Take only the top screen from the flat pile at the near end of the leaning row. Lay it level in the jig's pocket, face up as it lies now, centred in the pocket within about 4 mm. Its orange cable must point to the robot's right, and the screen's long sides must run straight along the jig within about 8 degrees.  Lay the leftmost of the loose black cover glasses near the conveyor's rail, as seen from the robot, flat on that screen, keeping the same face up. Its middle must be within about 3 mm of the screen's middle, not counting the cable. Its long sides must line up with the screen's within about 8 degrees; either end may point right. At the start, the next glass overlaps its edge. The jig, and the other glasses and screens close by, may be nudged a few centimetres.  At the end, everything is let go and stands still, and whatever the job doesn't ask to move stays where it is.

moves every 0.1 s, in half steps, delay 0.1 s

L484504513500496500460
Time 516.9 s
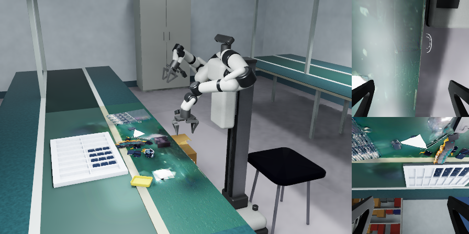C520 R482620761448583480535498406089e547615830 L512668657498600497593503537089e582582627

L471512526501490498460
L444520547503486499468
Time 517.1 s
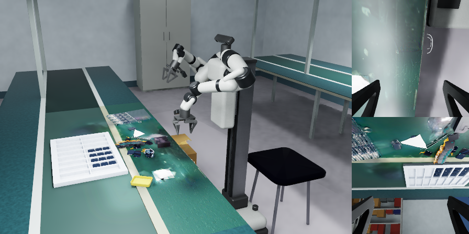C520 R482620761448583480535498406089e547615830 L510668658498600496592504539065e580583627

L434528563505482498489
L418532583507478498500e381576533
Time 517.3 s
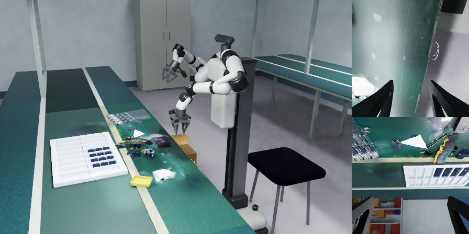C520 R482620761448583480535498406089e547615830 L504670661497600496589504545043e572589628

L406534591507476498500e374580553
L397532594504476500500
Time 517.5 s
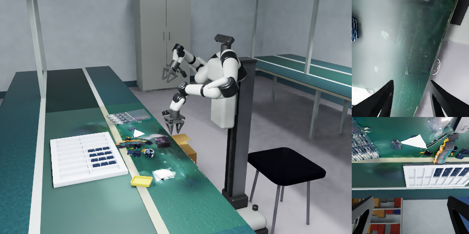C520 R482620761448583480535498406089e547615830 L496673668499600497584502553043e560596631

L394530595504476501500
L401536595504476500500
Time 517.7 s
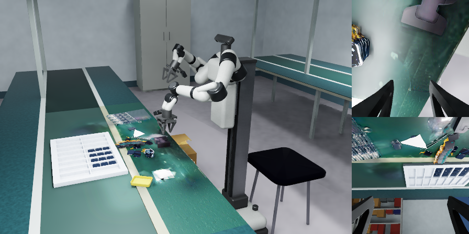C520 R482620761448583480535498406089e547615830 L485675676499600498579502561043e548603638

L399536593504474500500
L419538581504478500500
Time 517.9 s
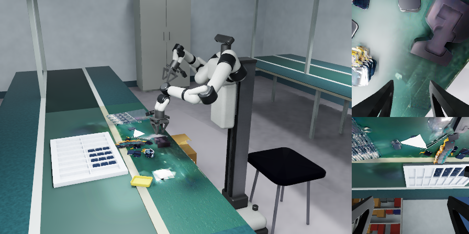C520 R482620761448583480535498406089e547615830 L474679684499600498572502569043e538609648

L436538570503484499500
L466540545503492499500
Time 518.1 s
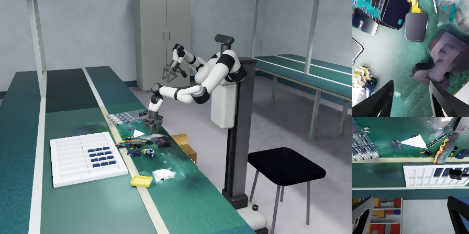C520 R482620761448583480535498406089e547615830 L466682691499600499567501574043e531611657

L485536524
L492526510
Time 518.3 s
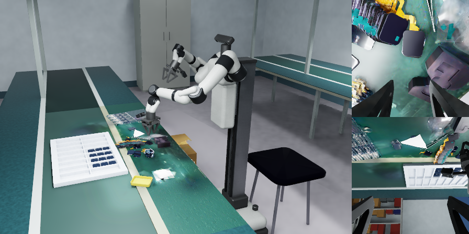C520 R482620761448583480535498406089e547615830 L463685695500600500565500576043e528613663

L496522499e495494509
L497512503e494490504
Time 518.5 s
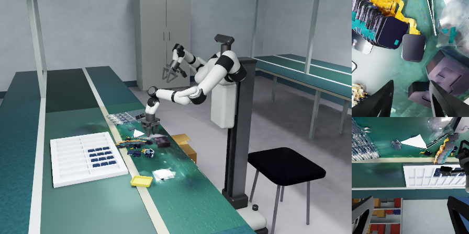C520 R482620761448583480535498406089e547615830 L463688695500600500565500576043e528614664

L499506502
L497500501
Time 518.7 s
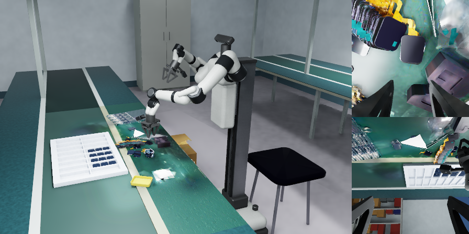C520 R482620761448583480535498406089e547615830 L463689696500600500565499576043e528613664

hold
hold
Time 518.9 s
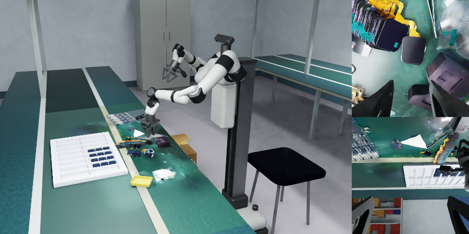C520 R482620761448583480535498406089e547615830 L463688696500600500565500576043e527613664

L503504499
L500504500
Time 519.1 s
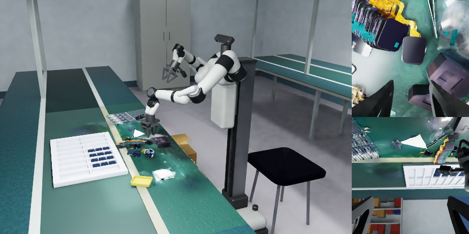C520 R482620761448583480535498406089e547615830 L462688695500600500565500576043e527613664

hold
hold
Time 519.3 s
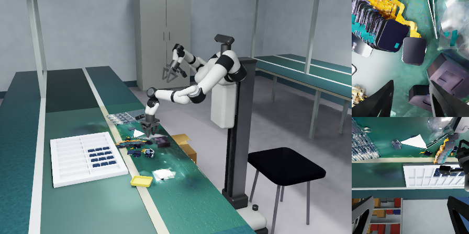C520 R482620761448583480535498406089e547615830 L462688696499600500565500576043e527613664

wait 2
L496516505500504500500
L491532512500508500500
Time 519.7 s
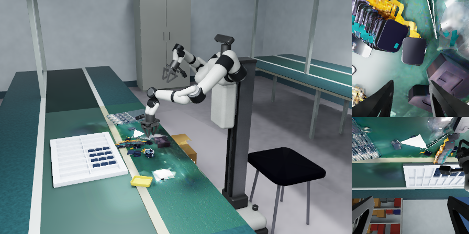C520 R482620761448583480535498406089e547615830 L462689696499600500565500576043e527613665

L486542520500508500500
L482544525500508500500
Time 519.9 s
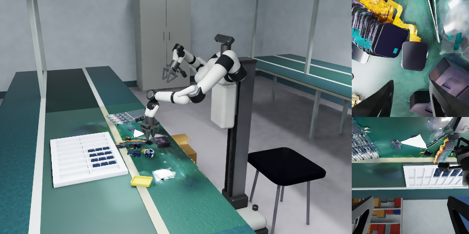C520 R482620761448583480535498406089e547615830 L461693696499600500567501574043e526613666

L487534523
L493522519
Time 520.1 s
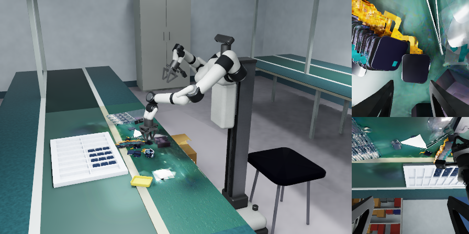C520 R482620761448583480535498406089e547615830 L460697698500600500569501573043e525613670

L493512512e491492518
L495508509e493488514
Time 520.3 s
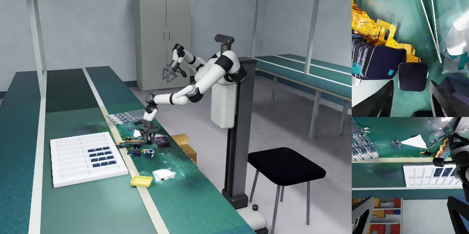C520 R482620761448583480535498406089e547615830 L459700699500600500569500572043e524614672

L499502504
L495496502
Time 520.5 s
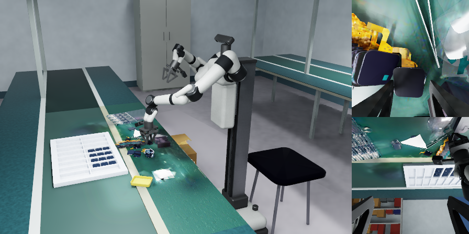C520 R482620761448583480535498406089e547615830 L460701700501600500569500572043e524613673

L497496503
L497496503
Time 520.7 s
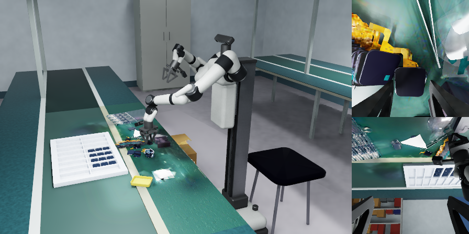C520 R482620761448583480535498406089e547615830 L459701700500600500569500572043e524613673

L497496503
L497496503
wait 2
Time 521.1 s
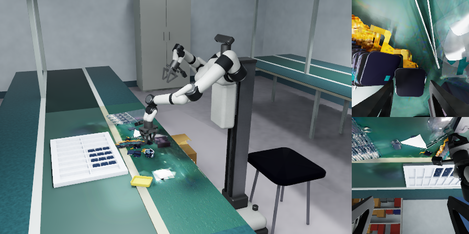C520 R482620761448583480535498406089e547615830 L459700700500600500569500572043e524613674

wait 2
L500504500
L499506502
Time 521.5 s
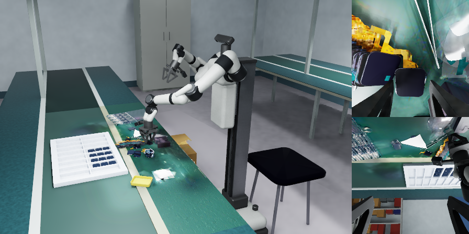C520 R482620761448583480535498406089e547615830 L459700700500600500569500572043e524613674

L499504502
hold
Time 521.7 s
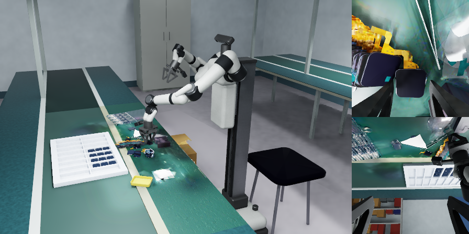C520 R482620761448583480535498406089e547615830 L459701700500600500569500572043e524613674

hold
hold
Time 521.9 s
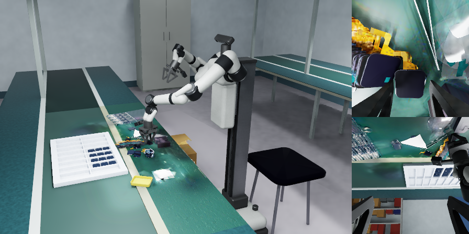C520 R482620761448583480535498406089e547615830 L459701701500600500569500572043e523613674

hold
L500504500
L500504500
L499504502
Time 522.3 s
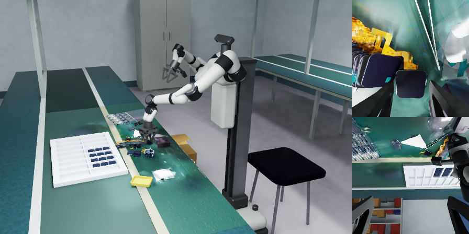C520 R482620761448583480535498406089e547615830 L459701700500600500569500572043e523613674

hold
hold
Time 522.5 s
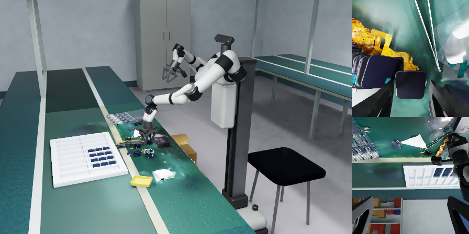C520 R482620761448583480535498406089e547615830 L458701701500600500569500572043e523613675

hold
hold
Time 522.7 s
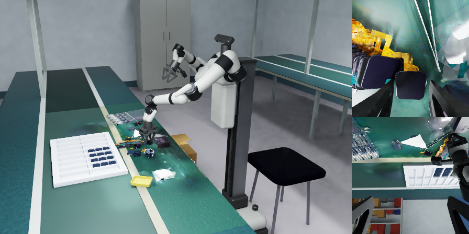C520 R482620761448583480535498406089e547615830 L458701701500600500569500572043e523613675

L502502501500500500487
L502500501500500500487
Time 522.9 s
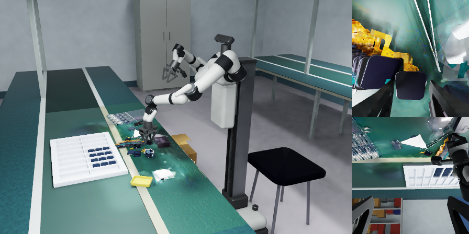C520 R482620761448583480535498406089e547615830 L458701701500600500569500572040e523613675

L502500501500500500493
hold
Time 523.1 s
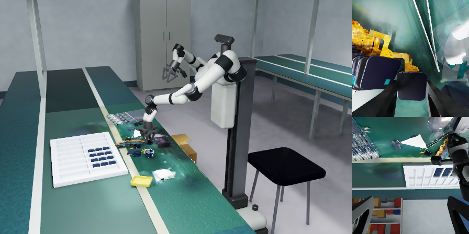C520 R482620761448583480535498406089e547615830 L458701701500600500569500572034e523613675

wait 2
L502496501500500500506
L502492501
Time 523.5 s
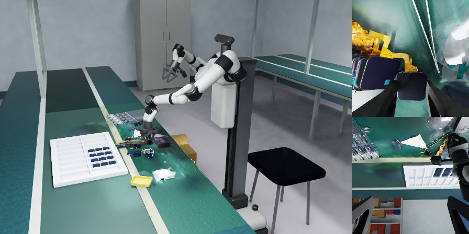C520 R482620761448583480535498406089e547615830 L458701701499600500570500572034e523613675

L508490501
L515492501
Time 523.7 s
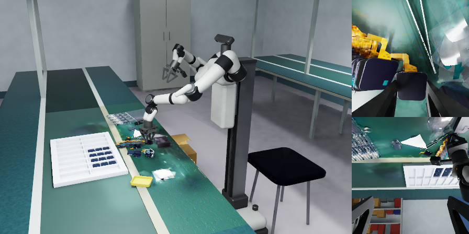C520 R482620761448583480535498406089e547615830 L459700702499600500570500571034e524613674

L510496502
L510486495
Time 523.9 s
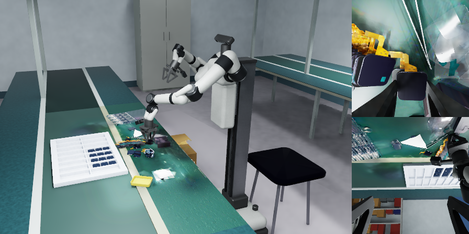C520 R482620761448583480535498406089e547615830 L460699703499600500570501571034e524613673

L510474491
L505480491e499480487
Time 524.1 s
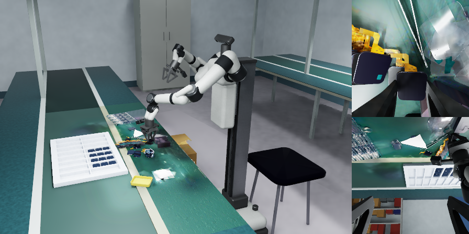C520 R482620761448583480535498406089e547615830 L461698703500600500570500571034e524613672

L499490491e498480495
L497496490
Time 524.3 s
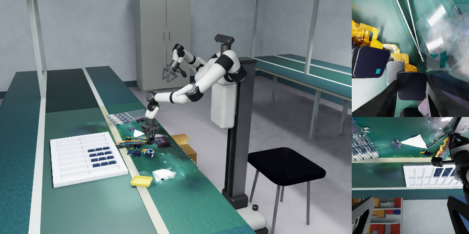C520 R482620761448583480535498406089e547615830 L461696703500600501570500572034e524612671

L498498495
L500502496
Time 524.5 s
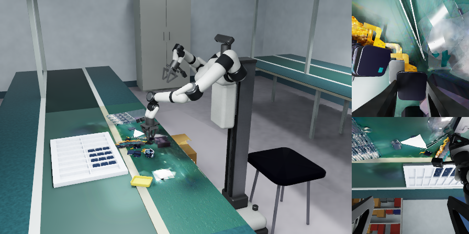C520 R482620761448583480535498406089e547615830 L461696702500600500570500572034e524611671

L500500496
hold
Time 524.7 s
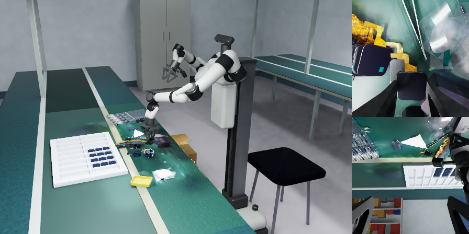C520 R482620761448583480535498406089e547615830 L461696702500600500569500572034e524611671

hold
hold
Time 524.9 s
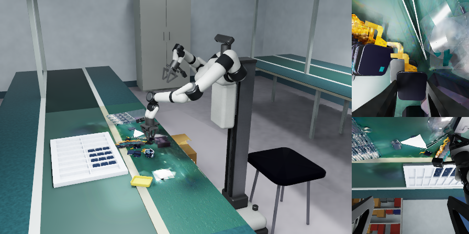C520 R482620761448583480535498406089e547615830 L461696702500600500569500572034e524611671

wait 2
L500490500500508500500
L500480500500516500500
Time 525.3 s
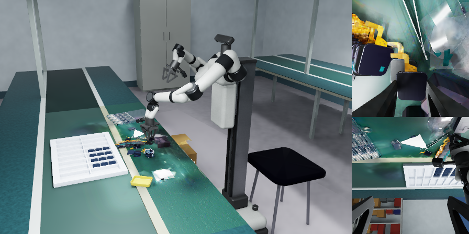C520 R482620761448583480535498406089e547615830 L461696702500600500570500571034e524610671

L510470495500526500500
L520466492499534502500
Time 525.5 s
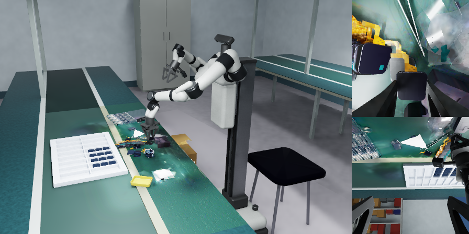C520 R482620761448583480535498406089e547615830 L462694702500600500575500566034e524608670

L537478486500540500500
L550490480500540500500
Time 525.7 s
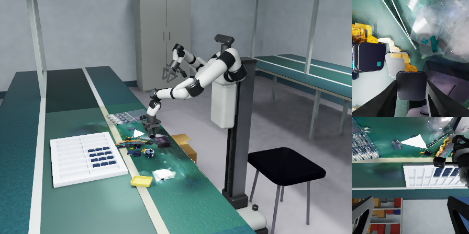C520 R482620761448583480535498406089e547615830 L465692702500600500583500555034e526603666

L557500474500538500500
L555502473500534500500
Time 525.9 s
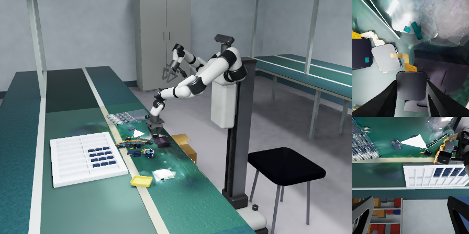C520 R482620761448583480535498406089e547615830 L470692701500600501590500543034e528600661

L536506477497520501500
L521508484497506501500
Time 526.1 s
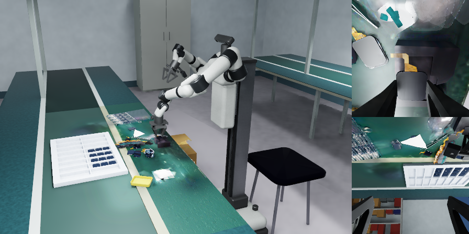C520 R482620761448583480535498406089e547615830 L476692698501600501594499533034e531597657

L511508493
L508508496
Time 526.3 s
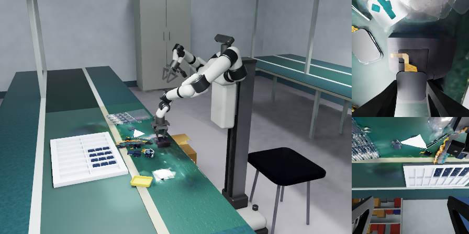C520 R482620761448583480535498406089e547615830 L477693697501600500595499532034e532597655

L506506496
L503504499
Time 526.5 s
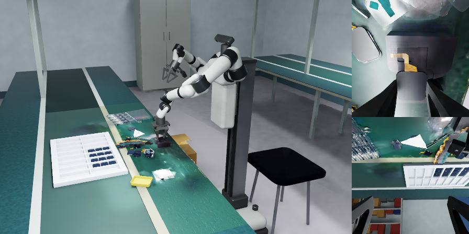C520 R482620761448583480535498406089e547615830 L478693697500600500595500532034e532597655

hold
hold
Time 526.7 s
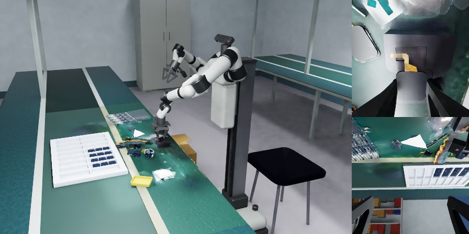C520 R482620761448583480535498406089e547615830 L478694696501600500595500532034e532597655

hold
L502504501
L504506500
L510508497
